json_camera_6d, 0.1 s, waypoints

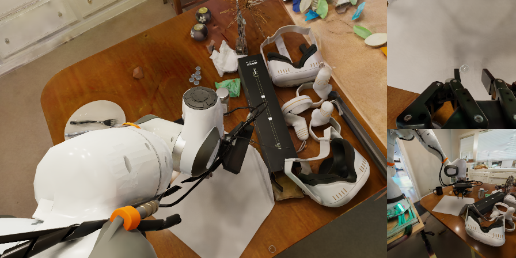R 53 114 894, 13 52 84, -36 82 -45, 38. Camera 866, -13 -50 -85
{"arm": {"position": [0.053, 0.114, 0.894], "rotation": [0.923, 0.248, -0.294, -0.362, 0.816, -0.451], "gripper": 0.038}}

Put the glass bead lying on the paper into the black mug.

{"arm": {"position": [0.059, 0.122, 0.919], "rotation": [0.924, 0.244, -0.293, -0.356, 0.827, -0.434], "gripper": 0.038}}
